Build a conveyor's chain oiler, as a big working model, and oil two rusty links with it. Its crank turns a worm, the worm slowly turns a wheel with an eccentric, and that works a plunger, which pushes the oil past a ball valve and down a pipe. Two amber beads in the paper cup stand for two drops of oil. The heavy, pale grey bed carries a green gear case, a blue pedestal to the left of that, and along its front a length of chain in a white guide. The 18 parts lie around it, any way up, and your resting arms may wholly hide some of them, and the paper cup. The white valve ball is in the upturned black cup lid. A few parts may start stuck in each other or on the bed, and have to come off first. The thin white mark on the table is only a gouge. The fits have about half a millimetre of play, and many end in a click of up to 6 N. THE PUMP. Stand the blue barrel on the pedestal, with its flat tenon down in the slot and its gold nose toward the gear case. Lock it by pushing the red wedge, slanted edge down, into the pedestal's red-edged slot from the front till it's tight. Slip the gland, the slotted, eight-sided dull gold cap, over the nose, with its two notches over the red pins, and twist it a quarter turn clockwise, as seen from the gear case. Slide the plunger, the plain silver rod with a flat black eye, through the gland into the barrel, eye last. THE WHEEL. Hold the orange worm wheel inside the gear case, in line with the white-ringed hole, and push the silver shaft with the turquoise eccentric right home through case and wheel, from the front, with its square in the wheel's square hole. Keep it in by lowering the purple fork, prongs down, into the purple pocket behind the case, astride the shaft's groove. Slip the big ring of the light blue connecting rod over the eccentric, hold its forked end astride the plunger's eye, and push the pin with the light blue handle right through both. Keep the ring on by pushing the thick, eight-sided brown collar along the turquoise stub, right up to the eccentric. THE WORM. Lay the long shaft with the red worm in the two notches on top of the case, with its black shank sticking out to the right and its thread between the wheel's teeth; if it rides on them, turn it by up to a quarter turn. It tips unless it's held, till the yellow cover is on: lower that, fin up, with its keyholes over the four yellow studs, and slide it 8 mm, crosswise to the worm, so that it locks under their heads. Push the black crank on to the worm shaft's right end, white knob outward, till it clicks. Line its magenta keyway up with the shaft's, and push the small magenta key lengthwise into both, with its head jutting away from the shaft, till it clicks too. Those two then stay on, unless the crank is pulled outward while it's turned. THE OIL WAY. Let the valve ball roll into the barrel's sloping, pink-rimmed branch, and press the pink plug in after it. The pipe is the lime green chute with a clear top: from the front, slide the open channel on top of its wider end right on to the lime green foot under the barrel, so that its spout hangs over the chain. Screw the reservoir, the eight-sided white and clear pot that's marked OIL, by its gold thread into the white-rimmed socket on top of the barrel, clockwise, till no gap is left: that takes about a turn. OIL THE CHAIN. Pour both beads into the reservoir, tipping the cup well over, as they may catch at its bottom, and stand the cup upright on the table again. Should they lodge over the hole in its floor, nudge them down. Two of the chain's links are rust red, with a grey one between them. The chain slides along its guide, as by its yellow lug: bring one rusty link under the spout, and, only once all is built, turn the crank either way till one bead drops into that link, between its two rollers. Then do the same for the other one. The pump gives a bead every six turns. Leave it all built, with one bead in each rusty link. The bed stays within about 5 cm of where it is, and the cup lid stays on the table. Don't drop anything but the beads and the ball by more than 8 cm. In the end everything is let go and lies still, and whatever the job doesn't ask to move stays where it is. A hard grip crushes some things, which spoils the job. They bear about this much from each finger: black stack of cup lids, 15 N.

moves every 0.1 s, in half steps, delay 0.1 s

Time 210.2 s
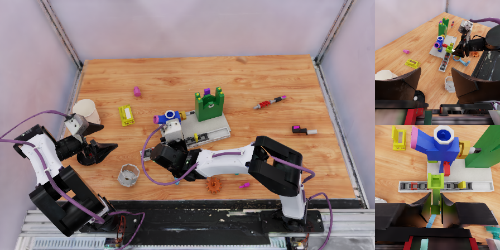C559 R481723360480551584597495525022 L432687353576521561563500422085

R474500517501492510490
R475500516501492510490
R477498512501492510490
R476494514501492510490
R475490516500492509490
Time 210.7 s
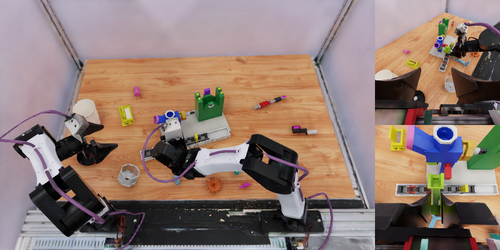C559 R481725363480551584596496526022 L432687353576521561563500422085

R476486514500494509490
R475484511500494509490
R473480508500494512490
R471476507500492512490
R471476507502492513490
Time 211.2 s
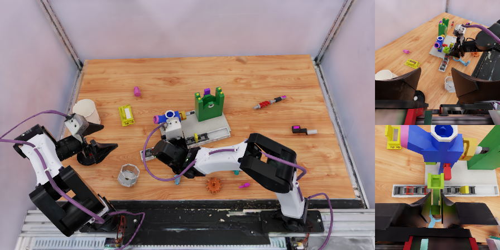C559 R481727364480552583596495526022 L432687353576521561563500422085

R471476507502494513490
R474476506502494513490
R479478504501496510490
R484480505502498508490
R488482505
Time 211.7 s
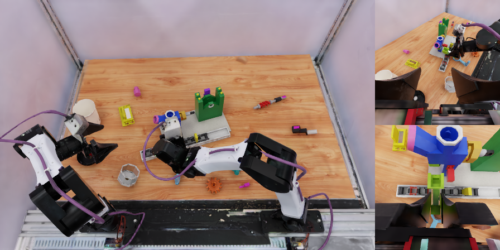C559 R479726364476551582596498529022 L432687353576521561563500422085

R492484502
R497490501
R500494500
R501496498
hold
R503496499
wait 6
R502496505498500499490
R500494512
R498494515496498500490
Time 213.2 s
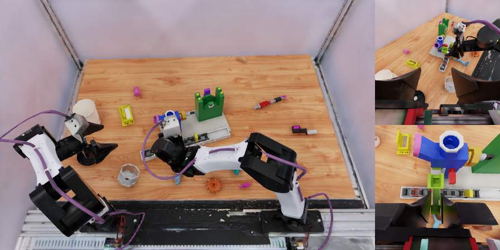C559 R477725365475550583596500529022 L432687353576521561563500422085

R499496513
R501502507
R500506500495496497490
R498506496495496497490
R497504498
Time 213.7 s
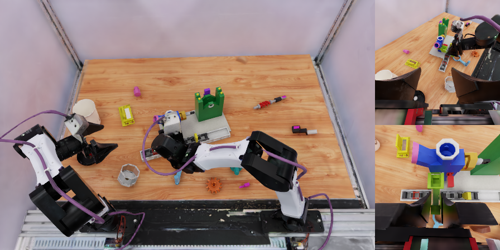C559 R477723367475551583596501528022 L432687353576521561563500422085

R497504498
R500506500
R502506501
R502504501
hold
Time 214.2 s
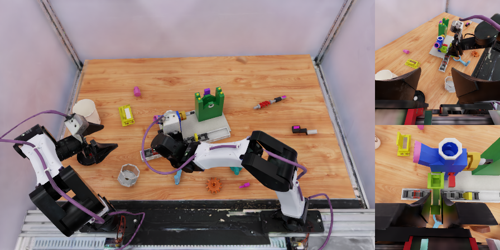C559 R477723367474552581596501529022 L432687353576521561563500422085

R499504502
R498506503
R496504502
R499506502
R499506502
R500508500
R500508500
R500508500
R500508500
R500508500
R500508500
R500508500
R500506500
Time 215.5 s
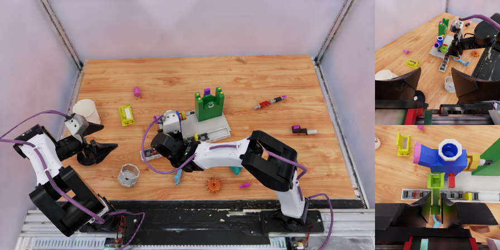C559 R477723367474552581596501529022 L432687353576521561563500422085

R500504500
hold
hold
hold
R499500502
R499500506
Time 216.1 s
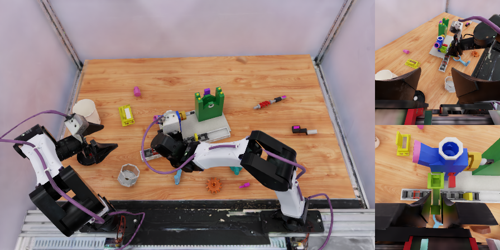C559 R477724367475552581596501529022 L432687353576521561563500422085

R498500508
R497500510
R496496511
R493492512
R491490511
R491490511
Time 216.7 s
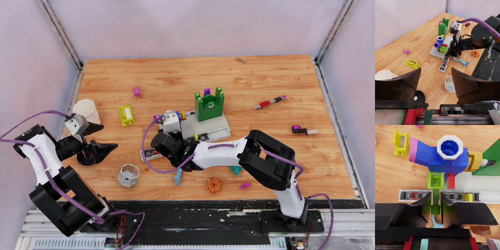C559 R477725368475553581596500529022 L432687353576521561563500422085

R491490511
R491490511
R491490511
R491490511
R491490511
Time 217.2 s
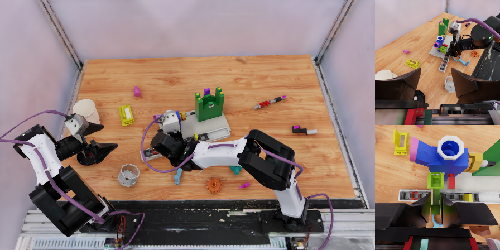C559 R477725368476553581596499529022 L432687353576521561563500422085

R491490511
R494490510
R494490510504500505490
R492490509504500505490
R494490510503500506490
